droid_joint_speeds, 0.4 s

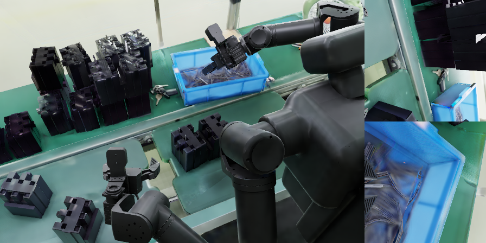R joints -82 -18 99 -75 -121 23 -47, 610 19 102, 54 15 -83, 27 -96 0, 21. L joints 35 9 61 -135 7 38 -74, 268 441 160, 76 -32 -57, -38 -92 2, 108. Camera -298 512 1031, 58 -24 -78, -39 -92 0

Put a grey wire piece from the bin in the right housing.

[0.13, 0.07, 0.08, 0.14, 0.11, -0.09, 0.12, 0.80, 0.00, 0.00, 0.00, 0.00, 0.00, 0.00, 0.00, 0.00]
